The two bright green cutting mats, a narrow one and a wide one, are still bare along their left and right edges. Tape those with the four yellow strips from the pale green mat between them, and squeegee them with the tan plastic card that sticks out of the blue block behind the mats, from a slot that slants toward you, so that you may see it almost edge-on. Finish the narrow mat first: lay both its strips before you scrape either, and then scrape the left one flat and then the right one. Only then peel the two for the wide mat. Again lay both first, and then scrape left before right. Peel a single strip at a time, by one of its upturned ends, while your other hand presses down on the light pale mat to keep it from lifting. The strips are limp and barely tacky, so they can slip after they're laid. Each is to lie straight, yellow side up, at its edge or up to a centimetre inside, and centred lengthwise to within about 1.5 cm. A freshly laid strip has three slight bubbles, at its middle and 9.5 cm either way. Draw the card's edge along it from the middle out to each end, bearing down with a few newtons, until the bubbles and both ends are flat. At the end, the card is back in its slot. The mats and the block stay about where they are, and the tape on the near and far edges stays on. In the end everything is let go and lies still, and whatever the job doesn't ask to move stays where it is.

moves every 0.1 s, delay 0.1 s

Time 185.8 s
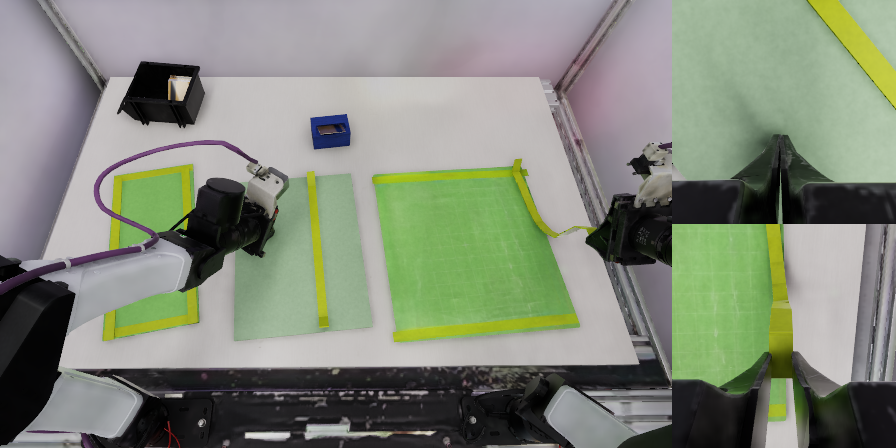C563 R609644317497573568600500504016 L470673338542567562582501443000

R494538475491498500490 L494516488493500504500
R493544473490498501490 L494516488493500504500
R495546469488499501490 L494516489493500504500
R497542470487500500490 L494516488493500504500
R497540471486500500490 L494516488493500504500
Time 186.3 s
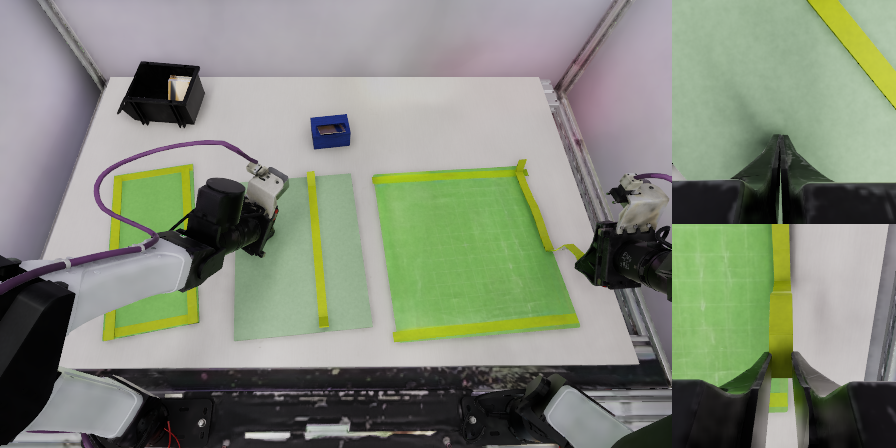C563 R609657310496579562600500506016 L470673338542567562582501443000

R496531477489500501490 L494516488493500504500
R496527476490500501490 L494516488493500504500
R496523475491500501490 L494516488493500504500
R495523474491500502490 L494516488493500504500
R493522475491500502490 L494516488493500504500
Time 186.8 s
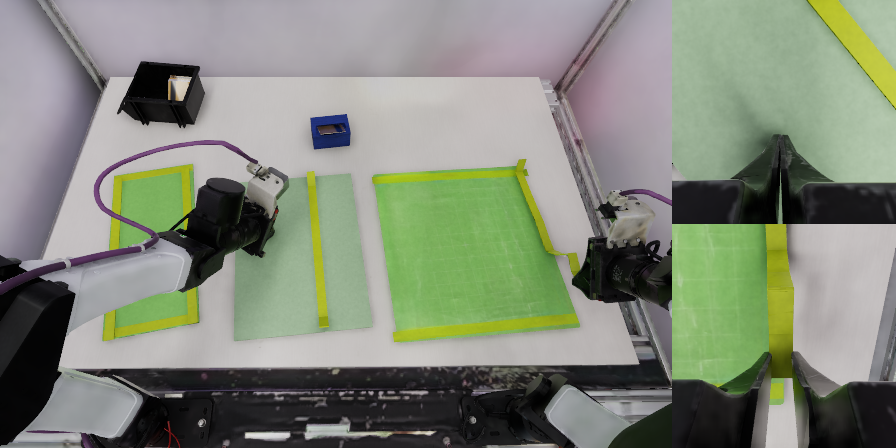C563 R611663305498583556600499506016 L470673338542567562582501443000

R492520475491500503490 L494516489493500504500
R491519475492500503490 L494516488493500504500
R491517475492500503490 L494516488493500504500
R489517474492500504490 L494516489493500504500
R488515475492500504490 L494516489493500504500
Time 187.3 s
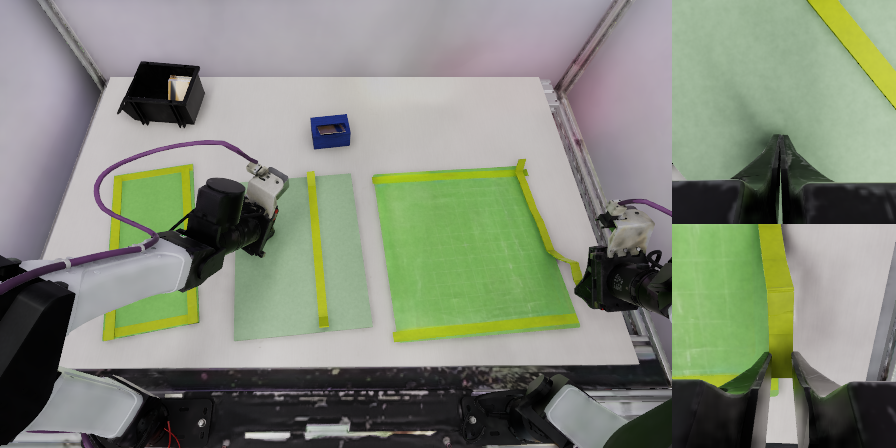C563 R612666302499584554600497506016 L470673338542567562582501443000

R487514477493500504490 L494516488493500504500
R486513479493500504490 L494516489493500504500
R486512481494500504490 L494516488493500504500
R486511482494500505490 L494516489493500504500
R486512482494500505490 L494516488493500504500
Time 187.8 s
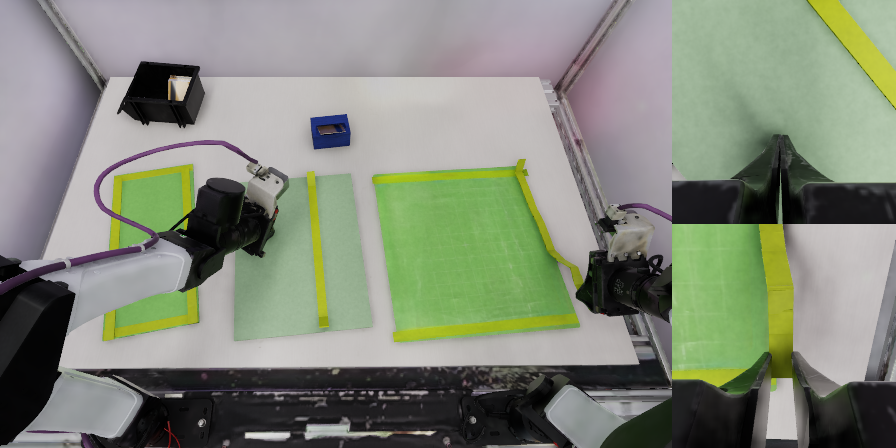C563 R612666300499585553600497506016 L470673338542567562582501443000

R486512483494500505490 L494516488493500504500
R487510485494500504490 L494516488493500504500
R491506490496500503490 L494516488493500504500
R496502495 L494516488493500504500
R498501498 L494516489493500504500
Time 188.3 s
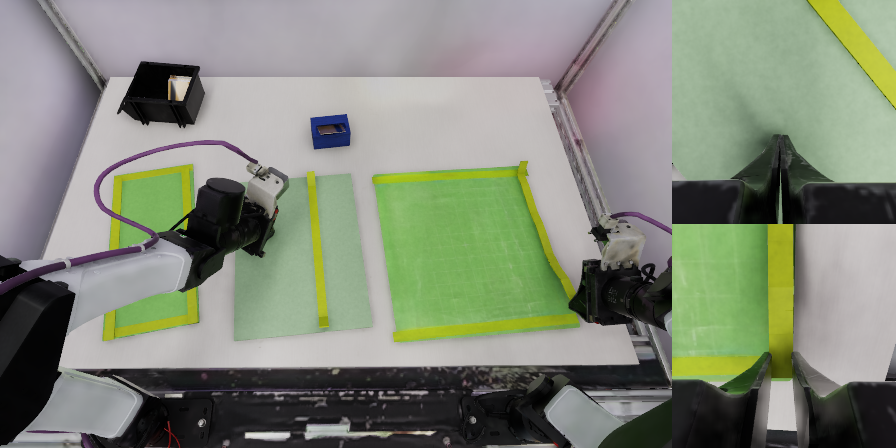C563 R609669296496587549600501506016 L470673338542567562582501443000

L494516489493500504500
L494516488493500504500
L494516488493500504500
L494516488493500504500
L494516488493500504500
L494516488493500504500
L494516489493500504500
L494516488493500504500
R501500500500498500490 L494516488493500504500
R502500499500496499490 L494516489493500504500
R502500496500496500490 L494516488493500504500
R501500494 L494516488493500504500
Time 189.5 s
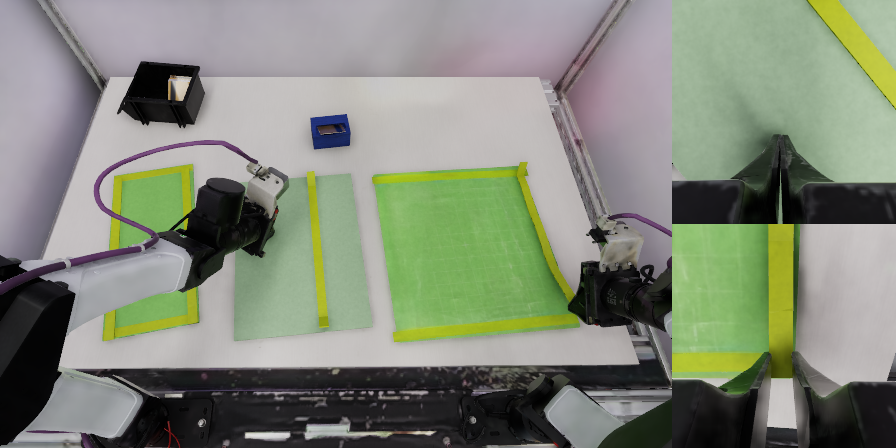C563 R609669295496588548600501508016 L470673338542567562582501443000

R499500493 L494516488493500504500
R497499493501500502490 L494516488493500504500
R495499496501501502490 L494516489493500504500
R494499498501503502490 L494516488493500504500
R494499500501502502490 L494516488493500504500
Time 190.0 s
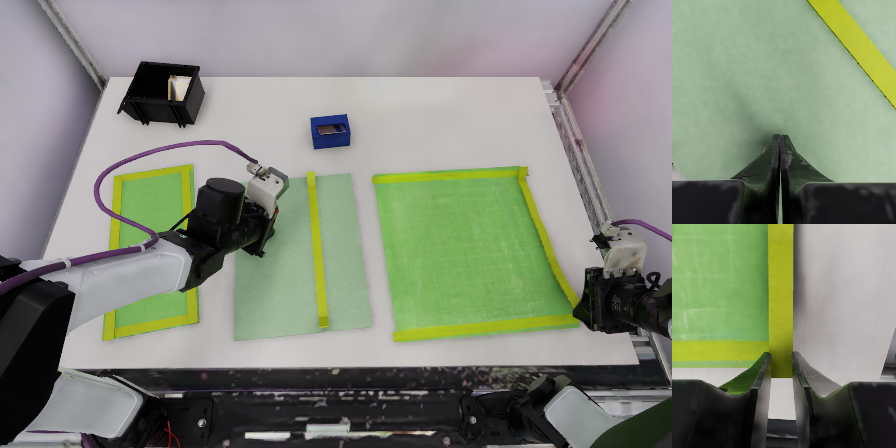C563 R610669293497588547600499508016 L470673338542567562582501443000

R495500500501502503490 L494516488493500504500
R496500500501502503490 L494516488493500504500
R496500501500502503490 L494516488493500504500
R496500501 L494516488493500504500
R497500501 L494516488493500504500
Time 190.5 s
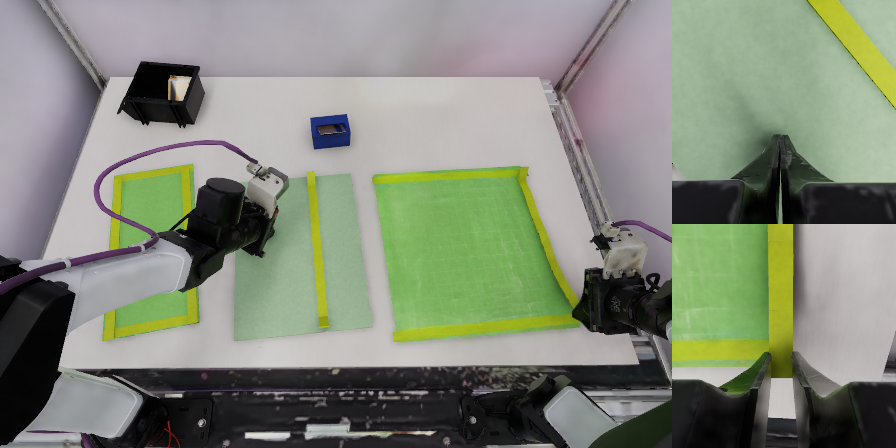C563 R610669292498588548600499506016 L470673338542567562582501443000

R497500501 L494516488493500504500
R498500501 L494516488493500504500
L494516488493500504500
L494516489493500504500
L494516489493500504500
